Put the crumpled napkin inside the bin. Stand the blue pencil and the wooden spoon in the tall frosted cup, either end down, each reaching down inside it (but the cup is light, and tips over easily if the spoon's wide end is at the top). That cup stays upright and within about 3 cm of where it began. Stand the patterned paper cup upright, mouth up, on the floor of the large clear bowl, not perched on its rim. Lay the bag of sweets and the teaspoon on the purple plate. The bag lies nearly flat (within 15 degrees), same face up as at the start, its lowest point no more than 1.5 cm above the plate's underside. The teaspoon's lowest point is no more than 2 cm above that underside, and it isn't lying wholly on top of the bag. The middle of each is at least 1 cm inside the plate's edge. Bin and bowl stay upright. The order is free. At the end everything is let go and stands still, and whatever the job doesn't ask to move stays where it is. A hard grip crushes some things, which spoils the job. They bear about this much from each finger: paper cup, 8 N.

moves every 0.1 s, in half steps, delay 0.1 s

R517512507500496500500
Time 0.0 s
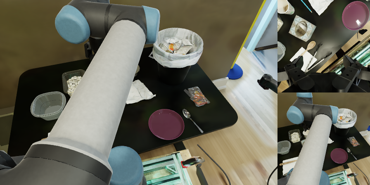C548 R471619376498600499587501452085

R536522513500494500500
R563542522500488500500
R579552527500486500500
R600568534500480500500
R612574540500478500500
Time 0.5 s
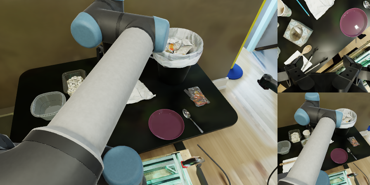C548 R485627382499600500592501460085

R619582540498476501500
R620582542497476499500
R619582540497476499500
R620582542500476500500
R621584539500476500500
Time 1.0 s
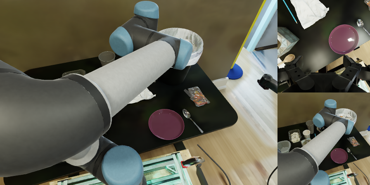C548 R512645392499600500598501478085

R619584540498476501500
R619582540498476501500
R620582542498478501500
R620580542500478500500
R620580542500476500500
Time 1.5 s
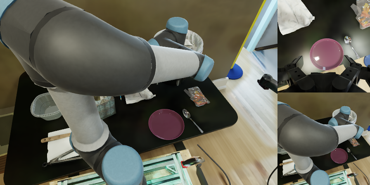C548 R540663402500600500600500496085

R620580542500476500500
R620582542500476500500
R620582542500476500500
R620580542500476500500
R619580540498476501500
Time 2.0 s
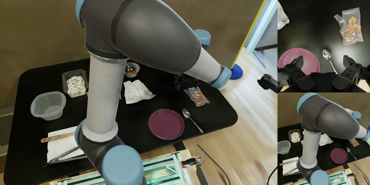C548 R567680412500600500599500515085

R617578540498478501500
R599568532500480500500
R582556528500484500500
R559542519500488500500
R548534516499492503500
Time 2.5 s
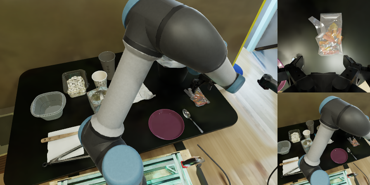C548 R589694420500600500596500529085

R525522505
R510512502
R498504496
R498504496
R498504496
R496504497
R497504499
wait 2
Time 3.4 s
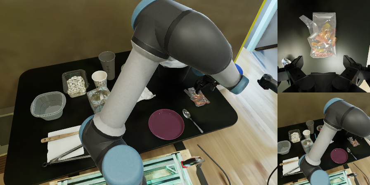C548 R592697421499600500595501531085

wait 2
R499518503500496500500
R498536505500494500500
R498564510500490500500
R497578513500490500500
R498572510500492500500
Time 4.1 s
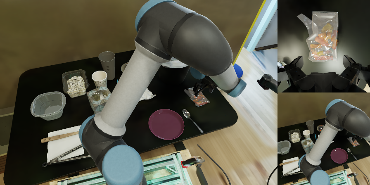C548 R592706422499600500593501536085

R499556507
R500536504
R500530504
R500516504
R502506504
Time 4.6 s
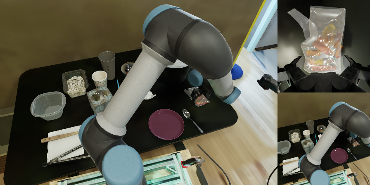C548 R591716423499600500593501537085

R502498504501498497460
R502498504501498497460
R501498502502498499460
R501498502500500500460
R501498502500500500460
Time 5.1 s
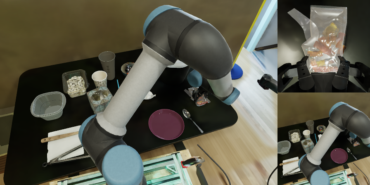C548 R592716423499600500593501538053

R501498502499500498460
R500500500500500500460
R500500500500500500460
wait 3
R499478498
R499458498
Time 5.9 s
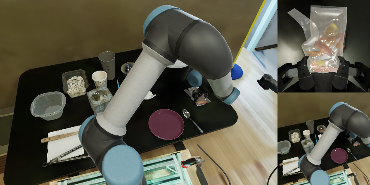C548 R591715423500600500593500537053

R477436478500496500490
R456430457500494500490
R423440424500488500490
R406454408500486500490
R393472395500484500490
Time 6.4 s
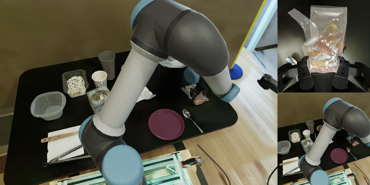C548 R579703412499600499590501543053

R393476395502484499490
R394488392502484499490
R392496393502484499490
R393510395500486500490
R394516397499486498490
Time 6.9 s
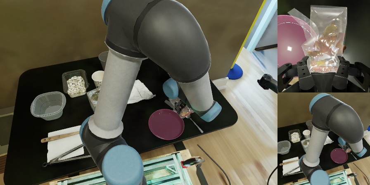C548 R554701387499600500584501554053

R409528409499486498490
R422534421502488499490
R457546455502494499490
R481550480
R500546500
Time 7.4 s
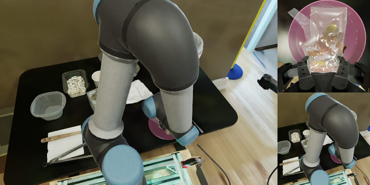C548 R540709373500600500580500560053

R497536499
R497518499
R497508499
hold
hold
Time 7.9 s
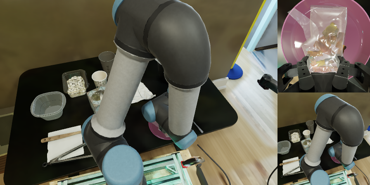C548 R540714373500600500580500560053

R500500500498500501529
R500500500498500501529
R500500500500500500529
R500500500502500499523
R500484500500500500511
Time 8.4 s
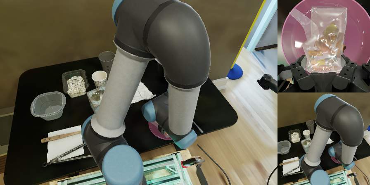C548 R540714373500600500580500560082

R500466500
R518442504
R534430510502502499500
R578444521502506499460
R607466529500510500460
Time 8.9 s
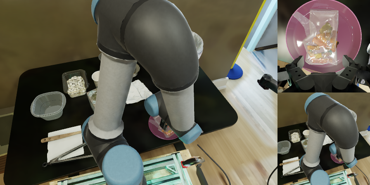C548 R545703374500600500581500559082

R627486534500510500460
R622490532500510500468
R606494527500508500484
R590494522500508500493
R561496514
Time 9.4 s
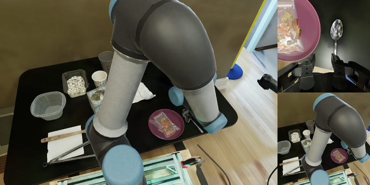C548 R570700381500600500585500553035

R546498510500504500500
R522500504
R512500501
hold
hold
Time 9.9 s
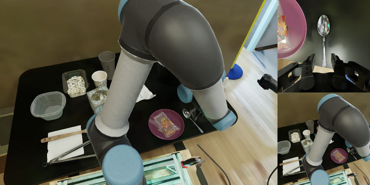C548 R576700383500600500586500552035

hold
R498516505
R496530513
R490552521
R489560526
R489558519
R495546512
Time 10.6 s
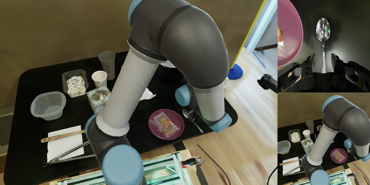C548 R574710386500600500586500552035

R499532503
R498528501
R498516501
R498508501
R498500501500498500465
